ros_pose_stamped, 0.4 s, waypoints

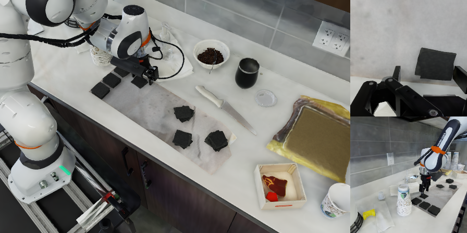R 463 67 23, 0 -1 -100, -27 96 -1, 76. Camera -50 -661 1043, 39 41 -82, 72 -69 0
pose: {position: {x: 0.4628, y: 0.0665, z: 0.0232}, orientation: {x: 0.137, y: -0.991, z: 0.005, w: 0.003}}
gripper: {position: 0.0763}

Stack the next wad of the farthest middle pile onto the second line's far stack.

pose: {position: {x: 0.4691, y: -0.1125, z: 0.0395}, orientation: {x: 0.371, y: -0.929, z: 0.002, w: 0.000}}
